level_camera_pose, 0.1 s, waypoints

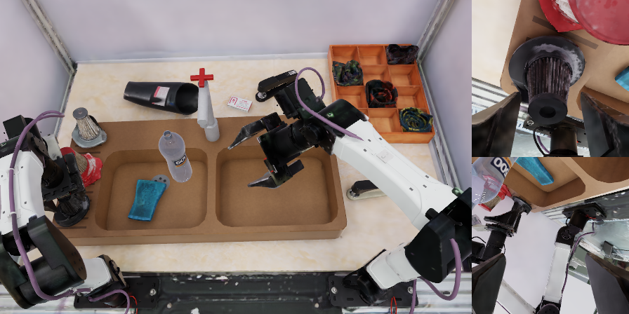R -15 718 390, -62 78 10, 45 45 -77, 86. L -449 835 363, -14 98 16, 91 6 42, 63. Camera 964, -4 87 49, 100 5 0
R496680347438578510545545423086 L388709341486598516591506542063

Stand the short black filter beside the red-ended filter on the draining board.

R496680347438578510545546423086 L388707341485598517590506542063
